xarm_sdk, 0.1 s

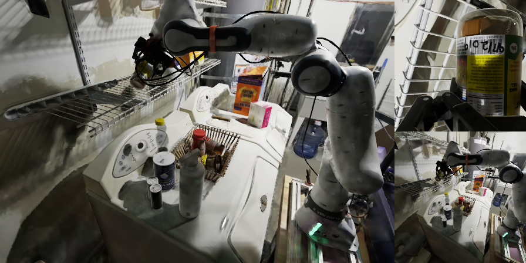R 807 -3 394, 58 -7 -81, 77 36 52, 70. Camera 262 657 620, 34 -78 -52, -90 -42 5
arm.set_servo_cartesian([807.4, -2.8, 393.7, 147.5, 15.5, 105.4])
arm.set_gripper_position(674)

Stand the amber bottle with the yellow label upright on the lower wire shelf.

arm.set_servo_cartesian([811.8, -7.5, 424.9, 146.0, 30.0, 106.4])
arm.set_gripper_position(288)
